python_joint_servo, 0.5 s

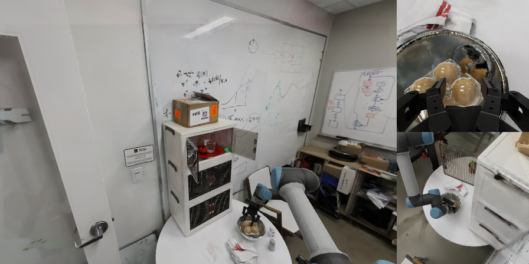R joints -215 -13 62 -110 -65 -141, 665 -167 77, -13 61 -78, 98 18 -2, 52. Camera 33 616 1107, 83 -47 -31, -50 -87 -1
arm.servo_j([-3.744, -0.221, 1.088, -1.916, -1.134, -2.465])
arm.gripper.move(0.052)

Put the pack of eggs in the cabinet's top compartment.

arm.servo_j([-3.744, -0.213, 1.085, -1.926, -1.134, -2.467])
